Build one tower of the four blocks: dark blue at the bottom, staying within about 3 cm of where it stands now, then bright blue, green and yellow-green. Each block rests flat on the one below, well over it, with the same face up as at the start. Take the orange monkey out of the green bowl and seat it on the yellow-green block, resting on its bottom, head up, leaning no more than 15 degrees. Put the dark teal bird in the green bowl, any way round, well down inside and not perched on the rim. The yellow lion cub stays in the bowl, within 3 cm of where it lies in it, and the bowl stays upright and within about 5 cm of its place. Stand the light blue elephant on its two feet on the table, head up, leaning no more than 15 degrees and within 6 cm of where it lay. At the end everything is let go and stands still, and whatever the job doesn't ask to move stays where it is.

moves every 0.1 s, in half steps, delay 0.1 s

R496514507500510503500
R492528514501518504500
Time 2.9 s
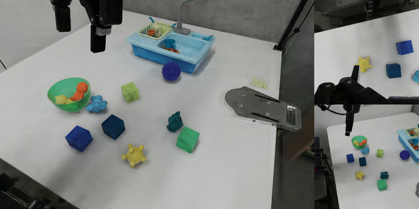C547 R469541315480596481425497566087e403440246

R485550527503532508500
R482568538503544511500
R482580544503552511500
R483586545501556513500
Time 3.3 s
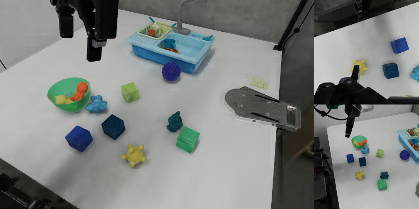C547 R466546318473595484434494575087e405440248

R483586545501558513500
R483584545503558514500
R483582545504558513500
R483582545504560513500
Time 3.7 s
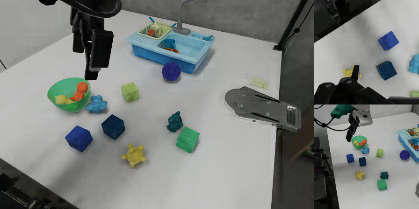C547 R463559325464593494457489589087e409442255

R483580543501560513500
R483580543501560513500
R483580543501558513500
R482582544501558513500
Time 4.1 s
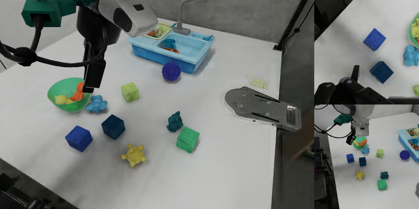C547 R459572332457590508487485598087e413445261

R480582545501558513500
R479582547500558514500
R479582547500558514500
R479582547500558514500
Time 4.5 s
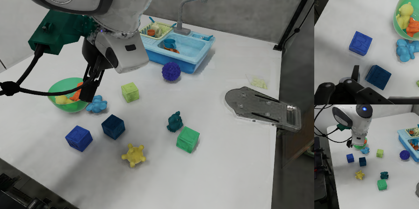C547 R456584338454586521515484598087e417448267

R480582548500558514500
R482582547499558513500
R482582547499558513500
R482582547499558513500
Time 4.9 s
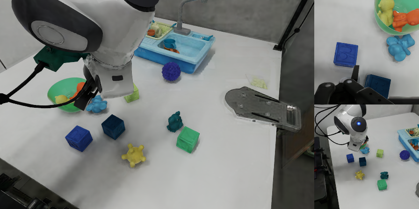C547 R452596345456583535542485589087e420452274

R482582544500558514500
R482582544500558514500
R485582544500556514500
R489582545501554513500
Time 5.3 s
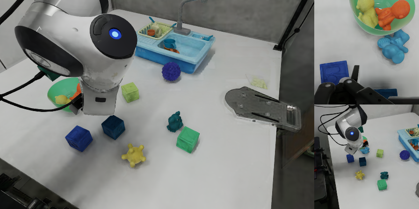C547 R448606351461580545564488576087e423457280

R499560535503538508500
R502556535501534507500
R506550537503534506500
R506546537503534506500
